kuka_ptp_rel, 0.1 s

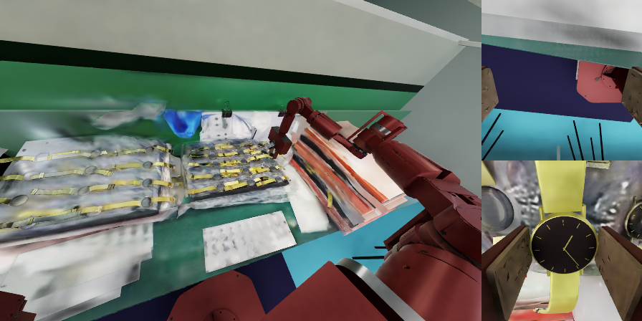R joints 3 45 26 -59 73 98 -71, 602 -520 180, 0 0 -100, 99 -16 0, 38. L joints 36 71 -64 -111 -55 138 -52, 364 415 114, -19 -2 -98, 1 -100 2, 74. Base. Head -28 50. Camera 220 -36 683, 57 -41 -72, -44 -88 15

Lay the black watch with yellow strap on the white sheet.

R: PTP_REL {A1 0.88, A2 -0.33, A3 0.06, A4 -1.47, A5 0.50, A6 1.20, A7 1.24}
R: GRIP(27.2)
